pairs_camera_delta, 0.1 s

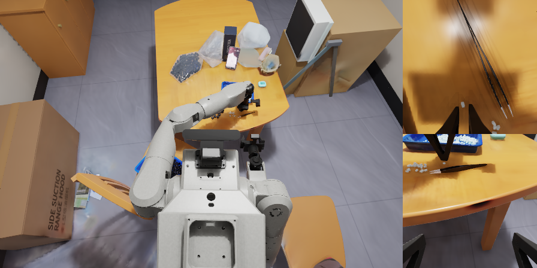R 301 20 1378, 5 -69 73, 100 1 -5, 89. L 253 -156 1459, 0 46 89, -10 88 -46, 10. Camera 1249, -1 -46 -89

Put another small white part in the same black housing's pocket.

R: grip=-1 | L: position x=+1 y=+2 z=+3 rotation rx=+0.0 ry=+0.3 rz=+0.3 grip=+1
